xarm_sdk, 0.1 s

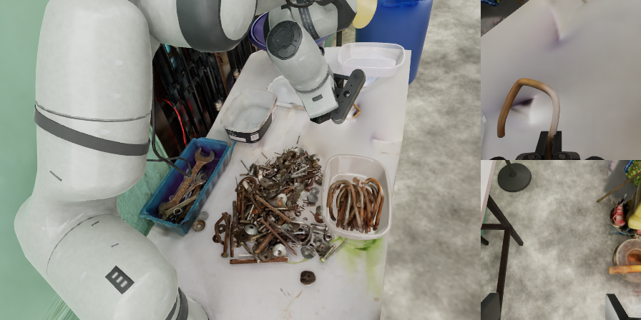R 349 -360 397, 48 -2 -88, 1 -100 3, 88. L 612 93 95, 46 -22 -86, -79 33 -51, 7. Camera -109 5 702, 60 34 -72, 33 -93 -16
right.set_servo_cartesian([349.3, -360.2, 397.4, 178.1, -28.9, 1.6])
right.set_gripper_position(850)
left.set_servo_cartesian([611.8, 93.5, 95.3, -149.2, -1.4, -113.7])
left.set_gripper_position(67)

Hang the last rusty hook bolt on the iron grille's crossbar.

left.set_servo_cartesian([609.1, 114.1, 105.4, -145.7, -4.1, -105.3])
left.set_gripper_position(2)
